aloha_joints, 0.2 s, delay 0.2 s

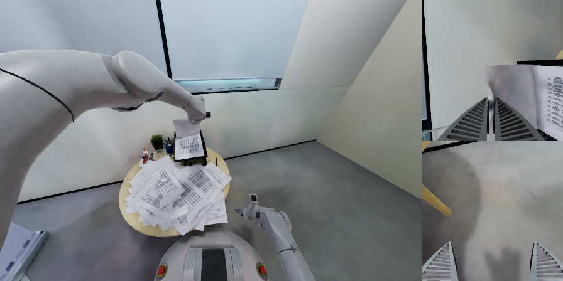R joints -67 1 1 -102 0 -55 0, 425 -227 -89, 49 0 -87, -2 -100 -1, 119. L joints -59 -1 148 -61 -83 37 15, 866 141 380, 86 17 -47, -46 -10 -88, 8. Base. Camera 47 24 757, 82 -2 -58, -1 -100 2
[-1.026, -0.017, 2.579, -1.063, -1.449, 0.644, 0.266, 0.07, -1.176, 0.020, 0.009, -1.773, -0.001, -0.959, -0.006, 0.99, 0.000, 0.000, 0.000]

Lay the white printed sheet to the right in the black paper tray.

[-1.036, 0.000, 2.568, -1.146, -1.478, 0.659, 0.325, 0.04, -1.176, 0.020, 0.009, -1.773, -0.001, -0.959, -0.006, 0.99, 0.000, 0.000, 0.001]
